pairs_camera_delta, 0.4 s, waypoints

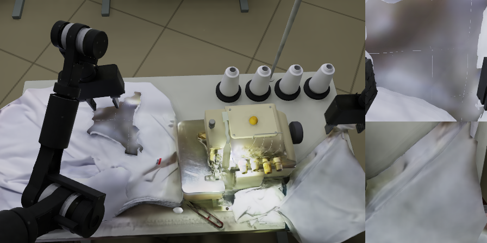R 436 18 973, 0 46 89, 100 -4 1, 80. L -212 -48 988, 12 46 88, 99 -11 -8, 57. Camera 1032, 0 -47 -88

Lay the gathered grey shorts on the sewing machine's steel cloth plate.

R: position x=-2 y=-1 z=+0 rotation rx=+0.1 ry=+0.0 rz=+0.0 | L: position x=+11 y=+17 z=+11 rotation rx=-0.2 ry=-5.4 rz=+3.7 grip=-7
